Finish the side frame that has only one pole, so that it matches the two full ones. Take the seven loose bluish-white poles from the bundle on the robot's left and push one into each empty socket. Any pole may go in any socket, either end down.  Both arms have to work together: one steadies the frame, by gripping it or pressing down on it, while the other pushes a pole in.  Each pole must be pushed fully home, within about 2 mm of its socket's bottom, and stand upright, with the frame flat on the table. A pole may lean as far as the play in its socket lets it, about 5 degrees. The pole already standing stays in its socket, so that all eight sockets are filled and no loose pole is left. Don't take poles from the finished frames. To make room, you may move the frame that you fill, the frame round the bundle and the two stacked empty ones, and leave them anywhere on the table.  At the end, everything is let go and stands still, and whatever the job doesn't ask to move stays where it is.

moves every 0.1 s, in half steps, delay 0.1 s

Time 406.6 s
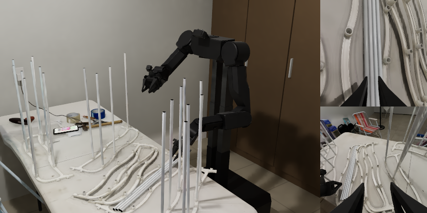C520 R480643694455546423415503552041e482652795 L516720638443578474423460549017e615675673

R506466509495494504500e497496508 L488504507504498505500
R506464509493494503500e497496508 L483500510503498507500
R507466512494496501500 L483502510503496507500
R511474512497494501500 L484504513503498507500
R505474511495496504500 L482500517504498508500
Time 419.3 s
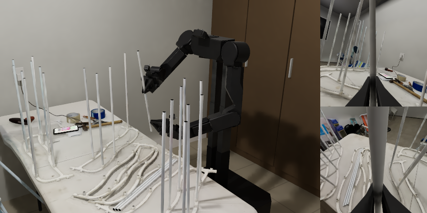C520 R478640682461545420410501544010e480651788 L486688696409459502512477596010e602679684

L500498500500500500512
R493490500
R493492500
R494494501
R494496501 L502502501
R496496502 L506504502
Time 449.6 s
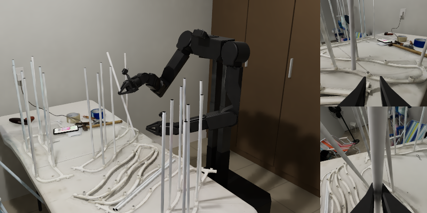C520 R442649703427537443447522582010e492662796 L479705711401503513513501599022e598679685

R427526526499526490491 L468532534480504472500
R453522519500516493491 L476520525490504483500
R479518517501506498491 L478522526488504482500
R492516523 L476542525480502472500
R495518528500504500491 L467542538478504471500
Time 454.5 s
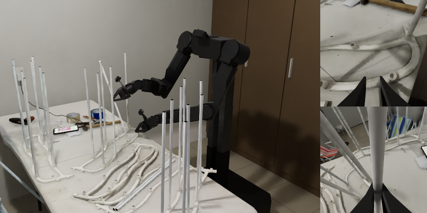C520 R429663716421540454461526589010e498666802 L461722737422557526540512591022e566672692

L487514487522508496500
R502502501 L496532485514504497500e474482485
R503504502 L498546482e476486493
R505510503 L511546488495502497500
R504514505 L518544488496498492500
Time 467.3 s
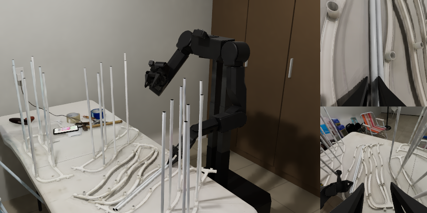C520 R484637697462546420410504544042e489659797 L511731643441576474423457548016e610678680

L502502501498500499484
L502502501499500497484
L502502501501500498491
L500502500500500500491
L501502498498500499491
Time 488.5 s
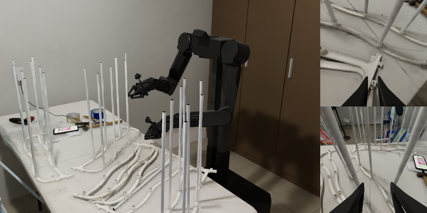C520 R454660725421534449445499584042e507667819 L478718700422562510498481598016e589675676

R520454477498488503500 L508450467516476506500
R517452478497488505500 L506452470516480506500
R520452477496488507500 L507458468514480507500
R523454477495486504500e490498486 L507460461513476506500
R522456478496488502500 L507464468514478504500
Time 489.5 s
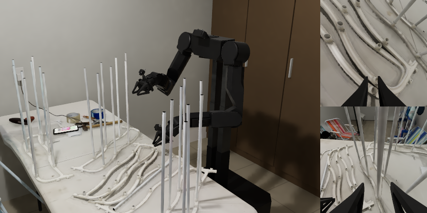C520 R464653716433539437431499573042e502666815 L492716672428569489456467584016e602676676

R525454473493488503500 L505472465513478506500e505510525
R525454473495488504500 L503474463513476506500
R528456473496486502500 L502474468516476506500
R526454476493488503500 L500472468513478506500
R526454476493488503500 L500474468513478506500
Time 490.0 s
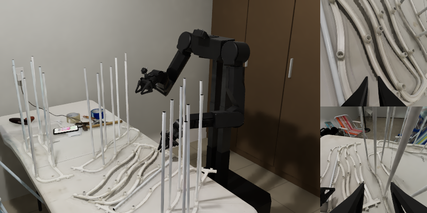C520 R469650711440542432425500566042e500665811 L499716656436574480437464568016e605677677

R531456472494486501500 L503476463513476506500
R526456476494488501500 L498474463510478507500
R528454473494486501500 L498484467510482507500
R531454472494484501500 L500492468510482507500
R524456478493488503500 L496492473506486506500
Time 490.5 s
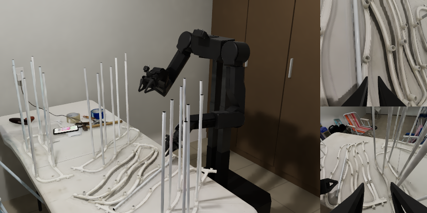C520 R475646705448545427419502558042e497664806 L506717645442577475424460552016e607677677

R523456480493488503500 L489502491503494507500
R527460477496488502500 L485508504502500508500
R526456476495488504500 L488514507503500507500
R523458480493490503500 L488510511
R519464486494492501500 L487506515
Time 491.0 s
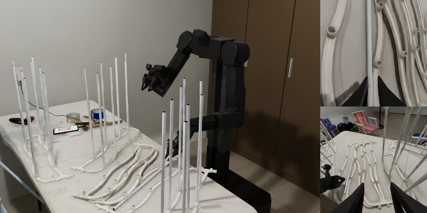C520 R479643701455546424415502552042e494663801 L508721641443578473422459548016e607677677

R519464486493492503500 L485504519503500507500
R518464488493492503500 L484502520503500507500
R517468490495492504500 L483502522504500505500
R515466488495492504500 L482500524503500507500
R517468490493492503500 L479498524503500507500
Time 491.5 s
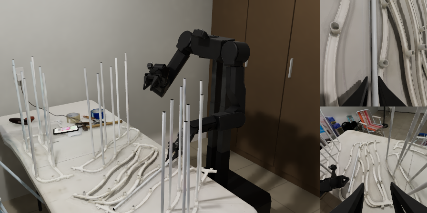C520 R482641698460548422412504548042e493663798 L509724640444578472422460548016e608677677

R513468492493494503500 L478496526504502508500
R509474497495496504500 L478492526504502508500
R507472497494498506500 L479490524504500508500
R507472497492498504500 L477490523503500507500
R506472499492498504500 L477488523503500507500
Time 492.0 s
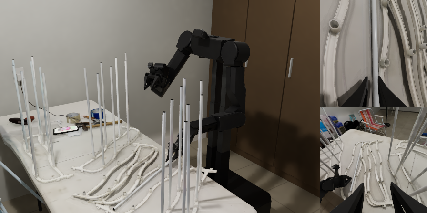C520 R483640697462548421411504546042e492662797 L510725640443578473422460548016e608677678

R506474499495498504500 L479488520503500507500
R503478499 L483492518
R500486500 L488492511
R500496500 L494494506
L496496502
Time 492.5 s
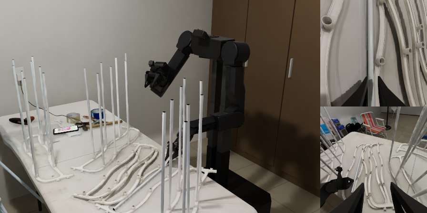C520 R484637697462546420411504544042e492662796 L508725642442577473423458547016e607678679

L496498502
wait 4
L503508502
L506514502
L511526505
L510528507
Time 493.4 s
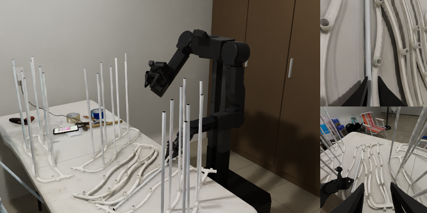C520 R484637697462546420411504545042e492662796 L507724643440575473424457548016e607678680

L511528505
L510526507
L508526506
L507524507
L509524508
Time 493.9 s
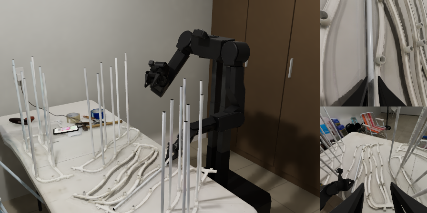C520 R484637697462546420411504545042e492662796 L508728644440575473424457548016e607678681

L510522507
L510520507
L509518504
L506514502
L506512502
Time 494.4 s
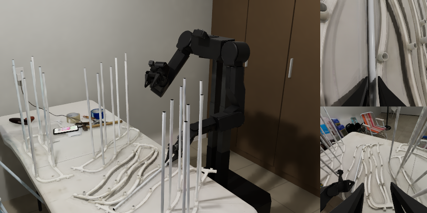C520 R484637697462546420411504545042e492662796 L508729645440576473424457548016e608678681

L506510502
L504510501
L504510501
L502506501
hold
hold
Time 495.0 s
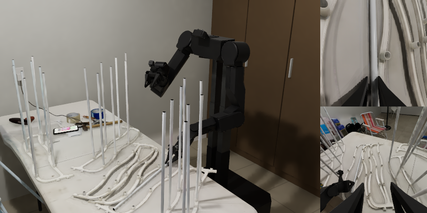C520 R484637697462546420411504545042e492662796 L509731645441576473423457548016e608678681

L500502500500500500484
L502502501500500500484
L503502499501500498491
L502502501501500498491
L501502498500500500491
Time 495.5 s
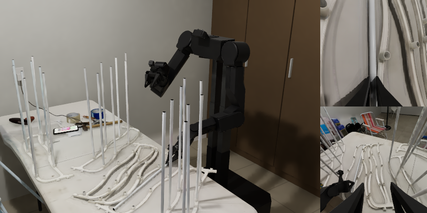C520 R484637697462546420411504545042e492662796 L509731645441576473423457548010e608678681

L501500498
hold
L505498496
L509494494
L517492490500498500491
L522488486
L527484489501496498491
L529478488
L529472493498498499491
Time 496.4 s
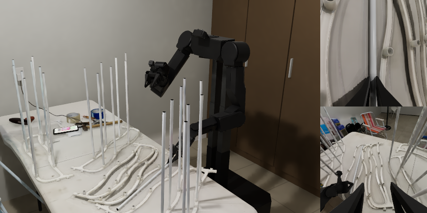C520 R484637697462546420411504545042e492662796 L511730646442578475422456545010e610678683

L532470500
L532472514
L535474523494502501491
L535478533
L529478536493502503491
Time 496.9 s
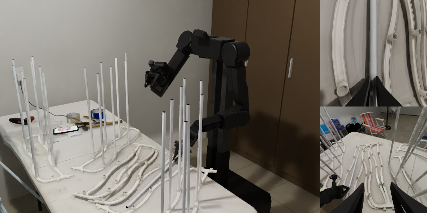C520 R484637697462546420411504545042e492662796 L519728652444580476420457542010e617679687

L517480533495502504491
L513480528
L505478525495504504491
L504482529498504503491
L501484527
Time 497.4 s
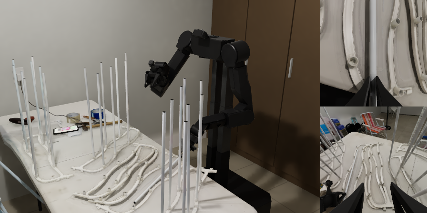C520 R484637697462546420411504545042e492662796 L526727658445580475420458542010e624679691

L497482522497502505491
L494482516495502504491
L496484514495502504491
L496484514497504505491
L498482518
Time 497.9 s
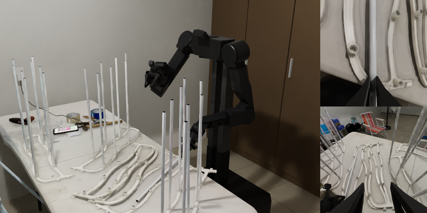C520 R484637697462546420411504545042e492662796 L528727662445580475420458542010e626679694

L498484518
L494484513
L490484508
L488482504
L489482502
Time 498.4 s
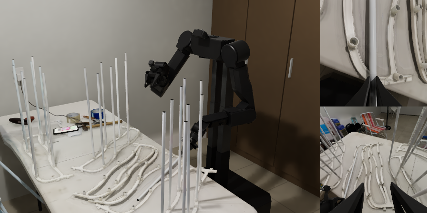C520 R484637697462546420411504545042e492662796 L529727664445580476420458543010e627679695

L492488504
L496494502e496502509
hold
hold
L504500493
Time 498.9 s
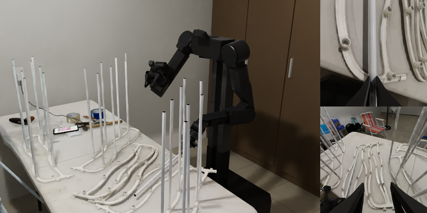C520 R484637697462546420411504545042e492662796 L527725665443578475421457545010e627679697

L503498492
L503500495
L502500497
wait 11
L499492497
L498484496
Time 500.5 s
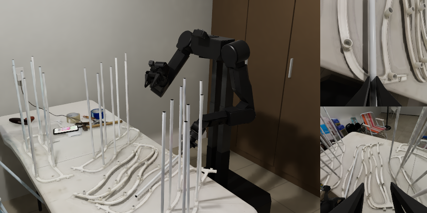C520 R484637697462546420411504545042e492662796 L528725665443579475421457544010e627679697

L494470494
L491460492
L488446492
Re491492503 L490436493
Re489490505 L476428500491506513491
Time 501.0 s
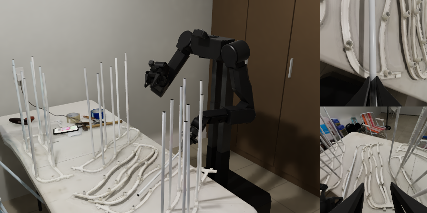C520 R484637697462546420411504545042e492662796 L529720665445580476420458542010e627679697

L463424509486510522491
R499502504 L457434522482512527491
R499502504 L453444531480514530491
L456462540484514528491
L458470541485514526491
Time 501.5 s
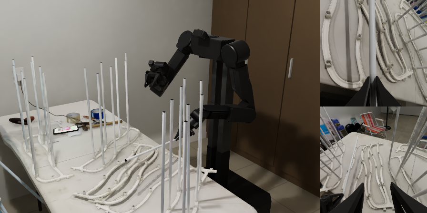C520 R484637697461545420411504545042e491661796 L521703666430565470432451554010e628679696

L453472541486514529491
L452478543487516527491
L458494544489514524491
Re491490503 L458500544486514524491e488504507
Re489490505 L458504541486514524491
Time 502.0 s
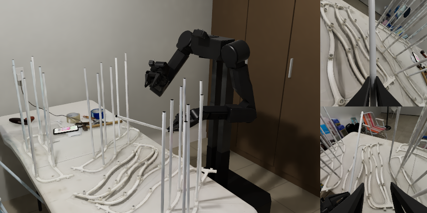C520 R484637697462546420411504545042e490660796 L509692673411533470456447572010e628679697

L458504541486514524491
L456502540484514523491
L452494535483514525491
L453492531482514527491
L456498533481514525491
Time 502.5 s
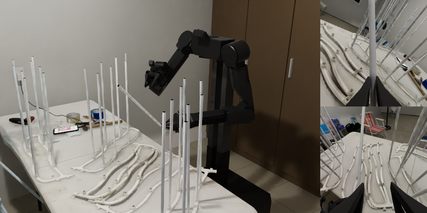C520 R484637697462546420411503545042e489659796 L501688683403505477478450584010e625679695

R499502497 L459504533482514524491
L458504534482514524491
R492508483 L458508530480514523491
R483512467 L459514533482514524491
R476516457 L465518527485512519491
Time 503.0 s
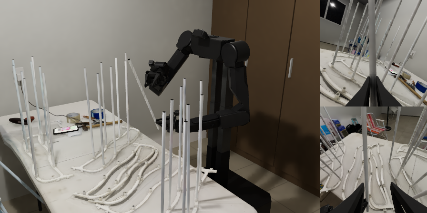C520 R484637695462545419410504544042e489659796 L493685690404475490499464593010e616680690

R480514458 L469520520491508511491
R483514464 L475512519492506509491
R485512473 L478506519494506508491
R487510477 L477504516496506507491
R491506482 L479502513497504505491
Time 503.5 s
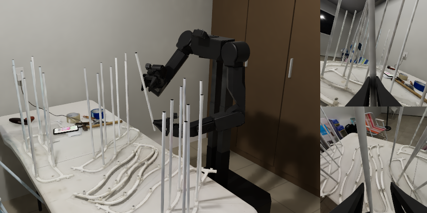C520 R479640688462545420411504545042e488659791 L490688694407464498508473596010e608680686

R492506483 L481500514497504505491
R492506483 L482500517497504505491
R492506480 L480500515497504505491
R493506481 L479500513498504506491
R494504487 L482498509
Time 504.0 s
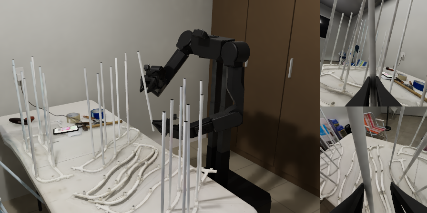C520 R478641685462545420411504545042e488658789 L489689695408460501511476596010e605679685

R497504493 L484498509
R499502494 L487498508
R499502494 L489496509
R499502494 L489498509
R499502494 L491496506
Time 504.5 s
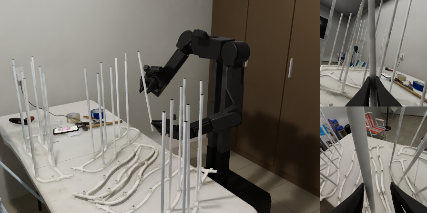C520 R477641684461545420411504545042e488658788 L488689696409460501512476596010e604679685

R501500496 L494498501
hold
hold
hold
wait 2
R503502495501500503460
